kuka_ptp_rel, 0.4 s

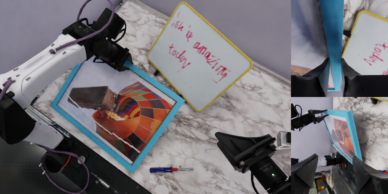R joints 4 70 56 -20 -50 49, 297 -139 252, 50 79 -36, 1 -42 -91, 67. L joints -2 94 80 -54 1 -89, 381 255 153, 38 -3 -92, 92 -5 38, 20. Camera 129 15 771, 28 17 -95, 55 -83 1

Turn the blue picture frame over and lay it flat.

R: PTP_REL {A1 0.77, A2 3.58, A3 4.20, A4 2.28, A5 -3.31, A6 4.33}
R: GRIP(60.3)
L: PTP_REL {A1 -0.75, A2 -10.17, A3 -2.58, A4 3.05, A5 -0.66, A6 -0.82}
L: GRIP(0.0)
